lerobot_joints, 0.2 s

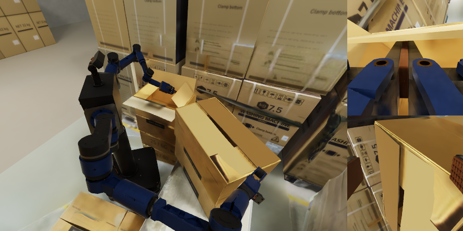R joints -7 -11 -46 160 80 26, 548 -750 584, 70 42 -58, -57 -17 -80, 74. L joints 6 33 -124 154 -70 113, 533 268 320, 84 -4 -53, -34 -81 -48, 0. Camera 195 -957 1150, 18 73 -66, 97 -24 0
{"right_j1.pos": -6.8, "right_j2.pos": -10.5, "right_j3.pos": -45.6, "right_j4.pos": 160.2, "right_j5.pos": 79.6, "right_j6.pos": 26.2, "right_grip.pos": 98, "left_j1.pos": 5.6, "left_j2.pos": 33.1, "left_j3.pos": -124.0, "left_j4.pos": 154.2, "left_j5.pos": -70.1, "left_j6.pos": 113.5, "left_grip.pos": 0}

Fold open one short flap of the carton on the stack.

{"right_j1.pos": -6.9, "right_j2.pos": -10.1, "right_j3.pos": -45.8, "right_j4.pos": 160.3, "right_j5.pos": 79.4, "right_j6.pos": 26.1, "right_grip.pos": 99, "left_j1.pos": 1.7, "left_j2.pos": 36.2, "left_j3.pos": -120.2, "left_j4.pos": 152.5, "left_j5.pos": -69.8, "left_j6.pos": 113.2, "left_grip.pos": 0}
